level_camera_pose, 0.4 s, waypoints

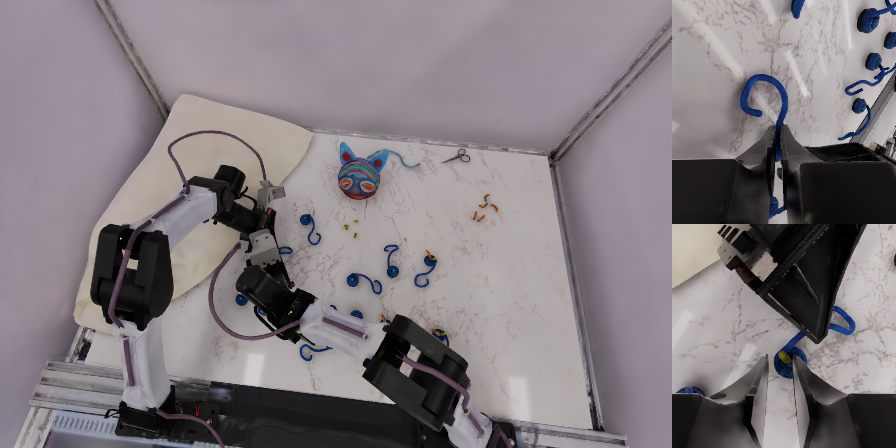R -152 819 278, -33 54 77, 92 0 39, 20. L -139 828 325, 73 67 -14, 57 -71 -42, 4. Camera 864, 1 90 44, 100 -1 0
R462705320467554577592500539020 L465707331573567486557429458004

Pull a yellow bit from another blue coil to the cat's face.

R462705321467553578592501538020 L465707331573567486557430457000
